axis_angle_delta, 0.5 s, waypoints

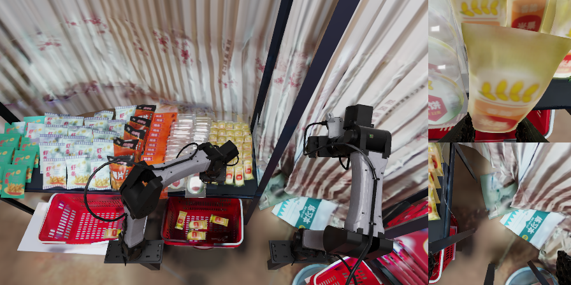R 273 -349 752, 46 1 -89, 1 -100 -1, 94. L 267 14 529, 17 -4 -98, -8 -100 2, 32. Camera -154 32 1415, 56 -2 -83, 0 -100 2

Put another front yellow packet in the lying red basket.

right position: 0.0 0.0 0.0
left position: -2.3 20.7 4.3; rotation: 0.08 0.47 0.88 32.8; gripper: 2.9
